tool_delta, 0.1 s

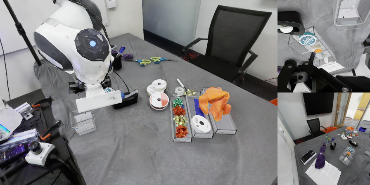R -222 403 485, -34 78 52, -91 -15 -38, 88. Camera 620, -4 66 75, 100 7 0

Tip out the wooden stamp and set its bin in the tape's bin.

done
